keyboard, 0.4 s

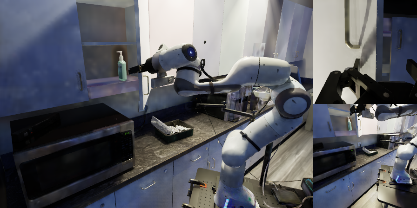R -101 144 955, -67 31 68, -71 2 -71, 87. Camera 999, 0 32 95, 100 0 0

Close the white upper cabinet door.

> a89 w31 i2 q6 j2
